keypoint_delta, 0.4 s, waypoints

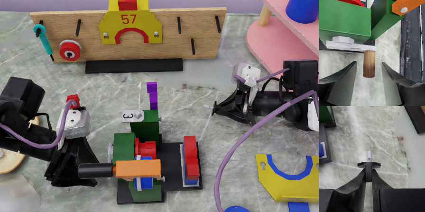R 143 642 373, -89 36 28, 26 -11 96, 10. L -140 598 202, 87 48 -13, 4 -33 -94, 44. Camera 706, -1 86 51, 100 1 0

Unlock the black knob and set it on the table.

R501525512498491503494496485 L499501500501498495501501504
